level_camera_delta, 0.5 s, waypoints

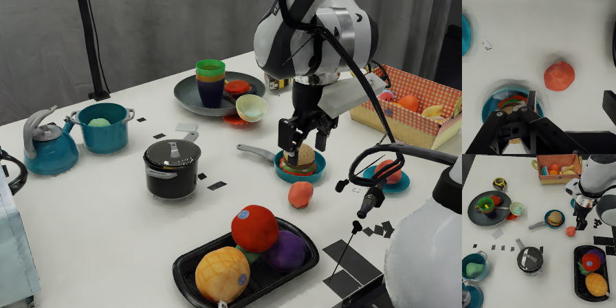R 144 575 832, 0 100 -1, -76 0 -65, 75. Camera 698, 0 57 82, 100 0 0

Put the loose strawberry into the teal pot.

R500589500500500500500
